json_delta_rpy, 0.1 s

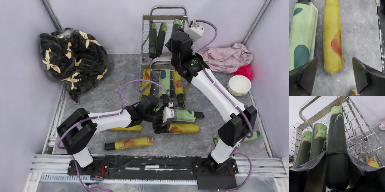R 483 -122 385, 97 -18 -15, -23 -85 -47, 35. L 192 -88 94, -2 -84 -55, -100 2 1, 66. Camera -158 12 962, 51 2 -86, 0 -100 -2

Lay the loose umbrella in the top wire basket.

{"right": {"rotation": {"roll": 0.1, "pitch": 0.0, "yaw": 0.0}, "grip": 0.35}, "left": {"grip": 0.75}}
